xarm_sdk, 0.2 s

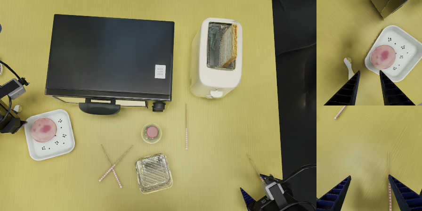R 175 -331 60, 47 32 -82, 52 -85 -3, 79. L 378 399 97, 7 -14 -99, -66 -75 6, 43. Camera 300 3 872, 15 -4 -99, 0 -100 4
right.set_servo_cartesian([174.9, -331.2, 60.0, -178.2, -34.6, 30.6])
right.set_gripper_position(648)
left.set_servo_cartesian([377.9, 398.6, 96.6, 176.7, -8.3, -41.2])
left.set_gripper_position(353)

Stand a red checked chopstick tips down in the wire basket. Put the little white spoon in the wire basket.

right.set_servo_cartesian([168.8, -343.4, 55.9, -178.7, -33.3, 30.9])
right.set_gripper_position(660)
left.set_servo_cartesian([380.9, 411.7, 88.7, 177.0, -7.9, -39.3])
left.set_gripper_position(357)
